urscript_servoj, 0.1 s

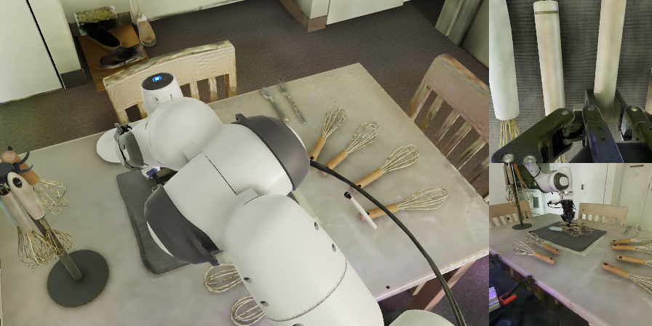R joints 27 51 -22 -89 17 134 89, 688 79 29, -2 -9 -100, 100 -2 -2, 18. Camera -28 204 958, 59 -24 -77, -37 -93 0
servoj([0.4646, 0.8844, -0.3925, -1.5518, 0.2959, 2.3461, 1.5541])
rq_move(202)

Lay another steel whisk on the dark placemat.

servoj([0.4674, 0.9086, -0.3883, -1.5344, 0.2993, 2.3644, 1.5512])
rq_move(255)
